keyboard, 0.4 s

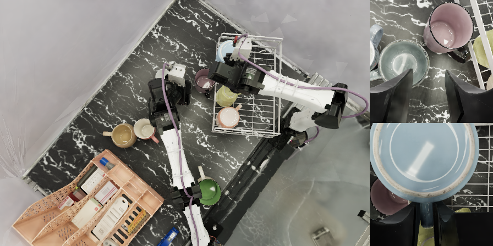R 168 878 324, 4 71 71, 100 3 -8, 15. L -2 912 260, 42 57 71, 91 -24 -35, 39. Camera 1057, 0 99 13, 100 0 0

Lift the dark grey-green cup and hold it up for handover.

R> f3 w1 x15 L> f1
